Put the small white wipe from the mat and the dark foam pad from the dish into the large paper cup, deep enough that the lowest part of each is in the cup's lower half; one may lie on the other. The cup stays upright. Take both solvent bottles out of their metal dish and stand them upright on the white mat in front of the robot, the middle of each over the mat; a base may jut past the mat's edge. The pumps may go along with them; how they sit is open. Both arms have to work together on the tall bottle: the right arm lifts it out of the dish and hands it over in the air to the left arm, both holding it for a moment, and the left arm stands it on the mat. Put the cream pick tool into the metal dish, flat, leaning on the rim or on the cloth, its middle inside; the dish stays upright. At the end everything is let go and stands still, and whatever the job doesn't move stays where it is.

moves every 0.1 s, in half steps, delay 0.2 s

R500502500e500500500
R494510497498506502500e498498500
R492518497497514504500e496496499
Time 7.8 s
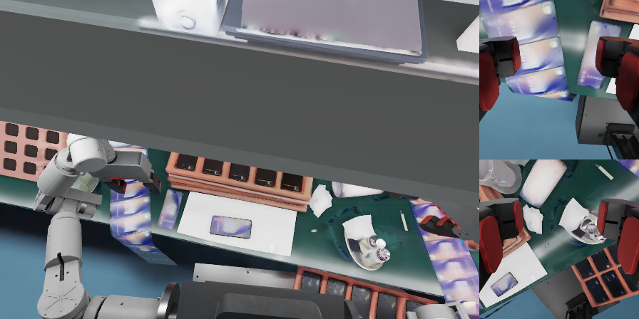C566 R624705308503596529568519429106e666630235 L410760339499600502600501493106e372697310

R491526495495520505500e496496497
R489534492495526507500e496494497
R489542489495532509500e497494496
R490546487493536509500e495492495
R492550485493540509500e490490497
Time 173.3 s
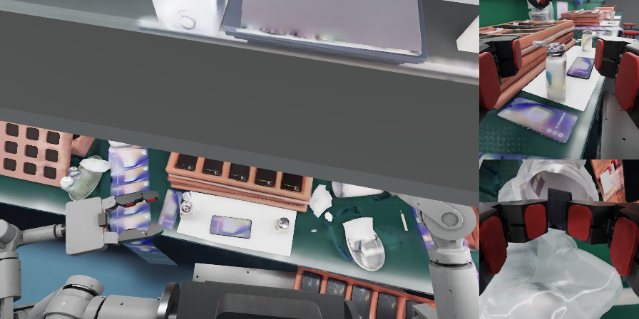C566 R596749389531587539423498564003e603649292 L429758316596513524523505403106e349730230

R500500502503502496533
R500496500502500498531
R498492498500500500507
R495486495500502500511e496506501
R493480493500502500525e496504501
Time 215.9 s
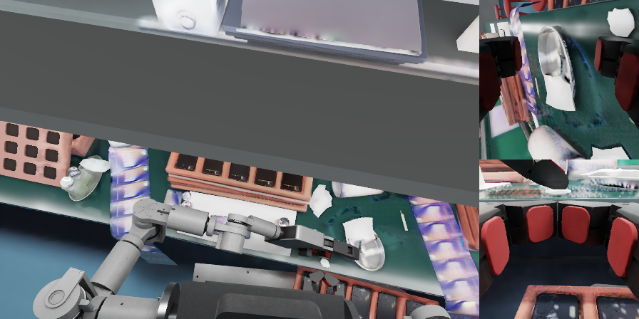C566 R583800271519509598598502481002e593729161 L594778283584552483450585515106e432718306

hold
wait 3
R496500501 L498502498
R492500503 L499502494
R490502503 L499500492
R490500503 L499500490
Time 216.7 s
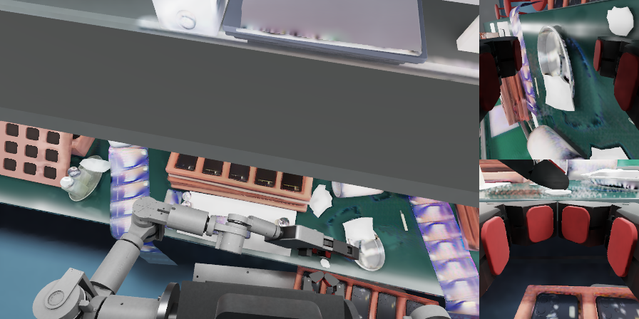C566 R583800271519509598598502481002e592729161 L594779284584552484450585514106e432717306

R492500501 L499500492
R496500501 L497500492
L497500492
R498500500 L499502494
L499502494
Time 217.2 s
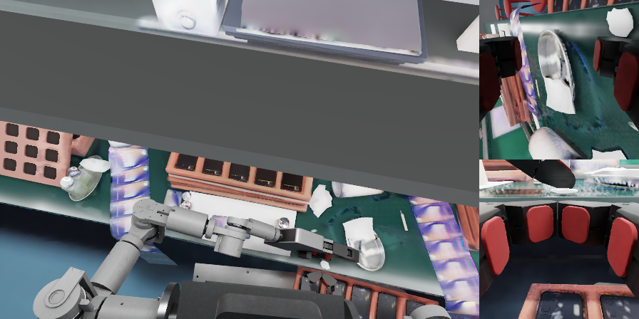C566 R581801271519509598598502481002e591729162 L594779281584552484450585516106e432719305

L499500494
L499500494
Le501492504
L500500498e501490506
L501500496
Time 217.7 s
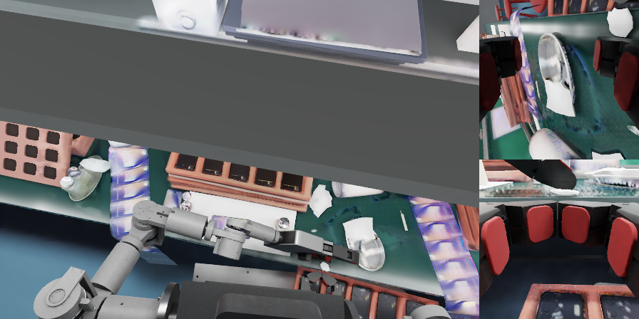C566 R581801271519509598598502481002e591729162 L593779280584552484450585515106e432720305

L499500494
L499500496
L499500496
L499502496
hold
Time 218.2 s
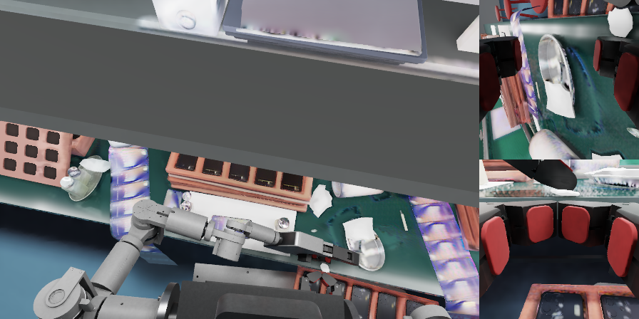C566 R581801271519509598598502481002e591729162 L593778279584552484450585515106e432720305

L501500496
L499500496
L499500494
hold
hold
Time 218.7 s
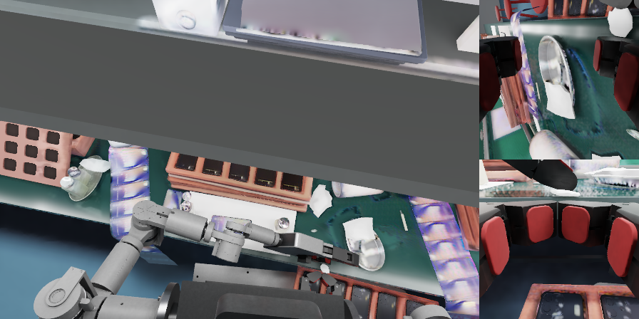C566 R581801271519509598598502481002e591729162 L593778278584552484450585515106e431720305

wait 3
R500498502
R499496504
R497498504
R499500504
hold
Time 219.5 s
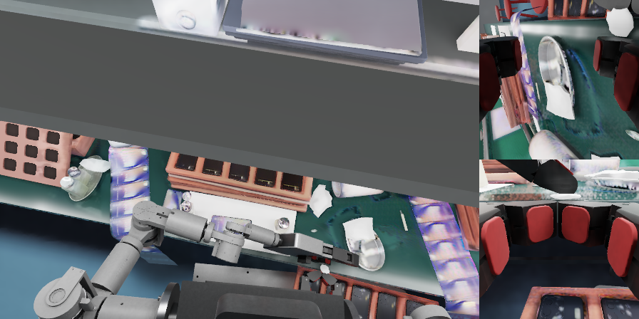C566 R581800272519508598598502480002e591729162 L593778278584552484450585515106e431721305

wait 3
R498502500
L498500498
L499500496
L499500494
L499500494
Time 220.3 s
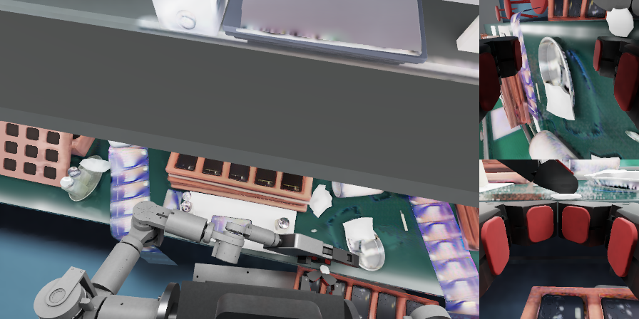C566 R581800272519509598598502480002e591729162 L593778277584552484450585515106e431721304

L499500496
L499500496
L499500496
L499500496
L501500496
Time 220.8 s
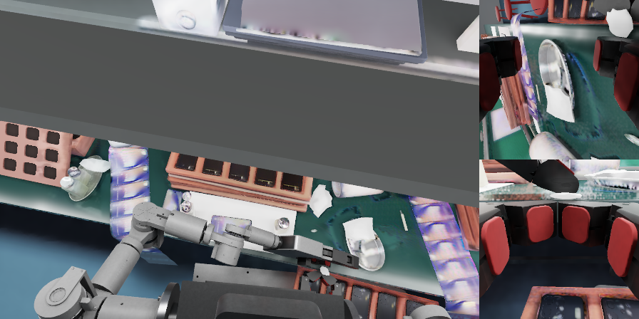C566 R581800272519509598598502480002e591729162 L593778276584552484450585515106e431722304

L501500496
L499500496
L499500496
L499500496
L499500496e499494504
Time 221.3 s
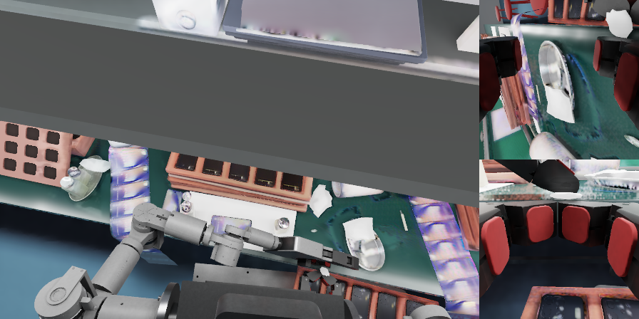C566 R581800272519509598598502480002e591729162 L592778275584552484450585515106e431722304

Le499492506
L499500496
L499500496
hold
hold
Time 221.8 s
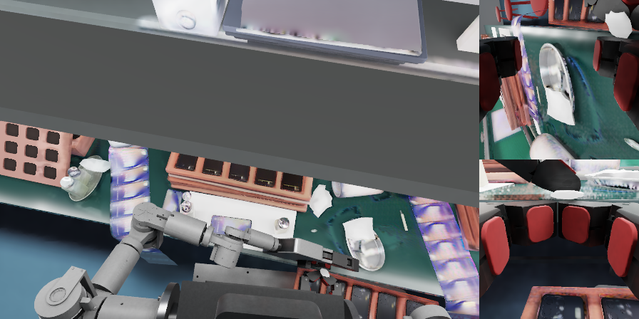C566 R581800272519509598598502480002e591729162 L592778274584552484450585516106e431722304

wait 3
R500502498
R502504498
R502504498
hold
R500502498
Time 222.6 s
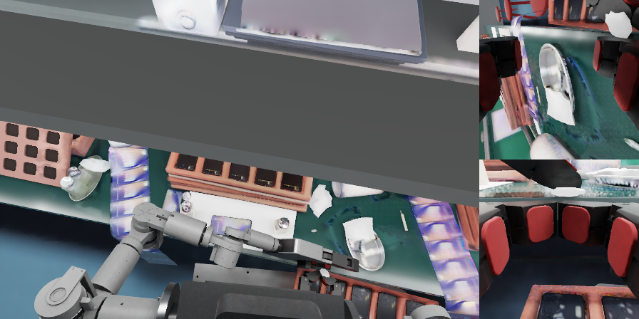C566 R581801271519509598598502481002e591730162 L592778274584552484450585515106e431722304

R500504500
hold
hold
hold
hold
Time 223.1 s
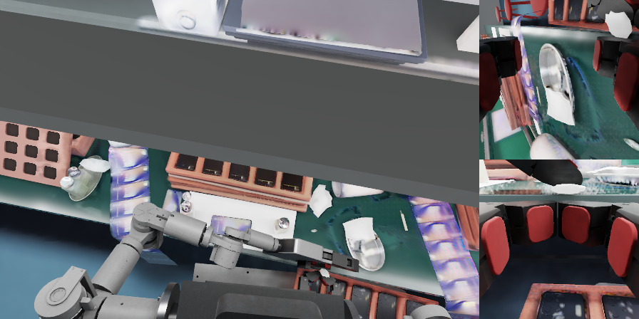C566 R581801271519509598598502481002e591730163 L592778274584552484450585515106e431722304

R502498498
R500496498
R500496500
R500496500
hold
L502500502
L501500504
L501500504
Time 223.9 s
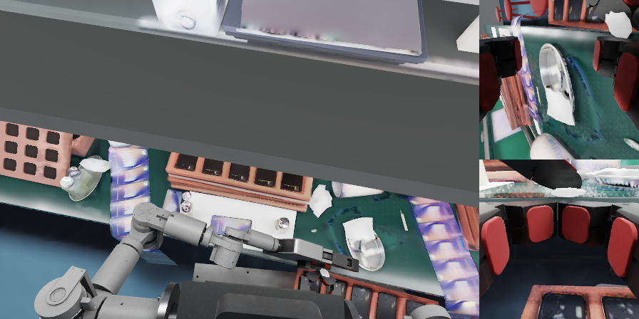C566 R581800272519509598598502480002e591729162 L592778274584552484450585515106e431722304

hold
L499500504
L499500504
hold
L501500504
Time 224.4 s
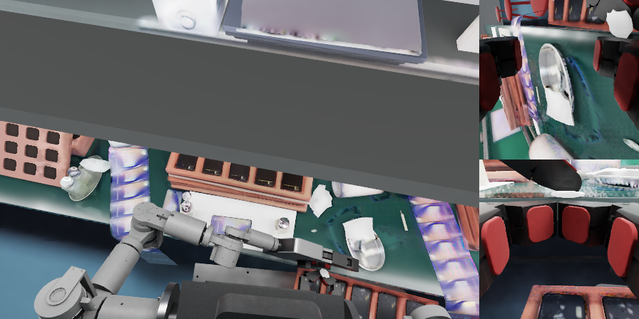C566 R581800272519509598598502480002e591729162 L592778274584552483450585515106e431722304

L501500506
hold
hold
hold
hold
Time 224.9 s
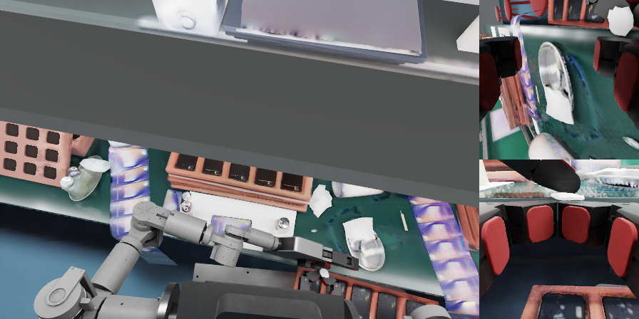C566 R581800272519509598598502480002e591729162 L592779275584552483450585515106e431721304

hold
L500500498
L501500494
L501500494
L499500496
L499500496
L499500494
L499500496
L499502496
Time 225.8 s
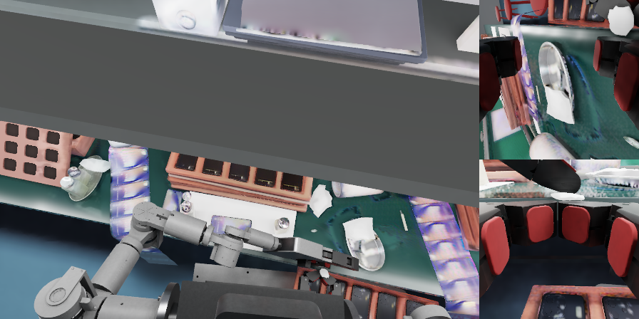C566 R581800272519509598598502480002e591729162 L592778275584552484450585516106e431722304

L499500496
L499500494
L501500496
L501500496
L499500496
